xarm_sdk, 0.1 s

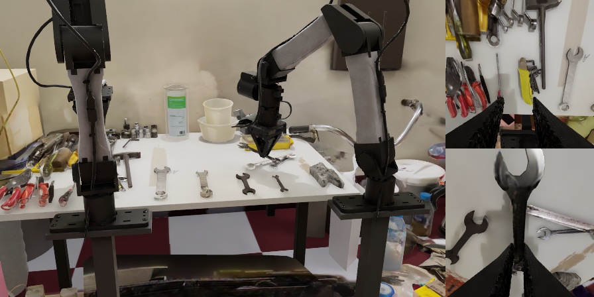R 281 -106 58, 10 5 -99, 65 -76 3, 14. L 262 346 166, 20 0 -98, -1 -100 0, 39. Camera -845 166 456, 94 -13 -32, -14 -99 0
right.set_servo_cartesian([280.8, -106.1, 58.0, 178.4, -6.1, 40.7])
right.set_gripper_position(124)
left.set_servo_cartesian([261.6, 346.0, 166.1, -180.0, -11.5, -0.6])
left.set_gripper_position(356)

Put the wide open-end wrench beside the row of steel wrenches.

right.set_servo_cartesian([260.4, -75.2, 62.8, 182.2, -5.3, 28.1])
right.set_gripper_position(3)
left.set_servo_cartesian([261.6, 346.0, 166.2, -179.9, -11.6, -0.6])
left.set_gripper_position(364)
